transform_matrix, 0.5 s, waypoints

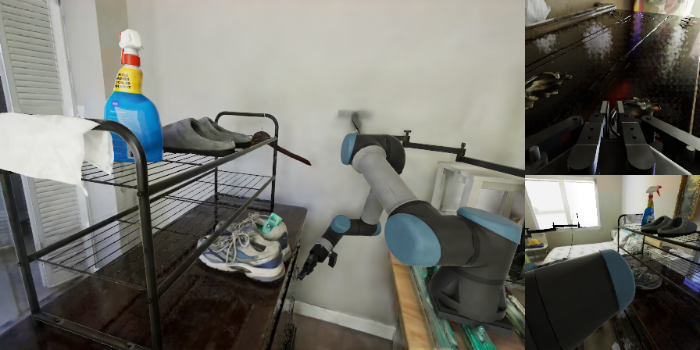R 450 -275 -254, 38 81 -44, -4 49 87, 9. Camera 308 691 447, 33 -91 -26, -94 -35 5
matrix: -0.923 -0.035 0.384 0.450 0.318 0.494 0.809 -0.275 -0.218 0.869 -0.444 -0.254; gripper: 0.009

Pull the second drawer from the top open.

matrix: -0.923 -0.035 0.384 0.448 0.317 0.498 0.807 -0.273 -0.220 0.866 -0.449 -0.254; gripper: 0.000
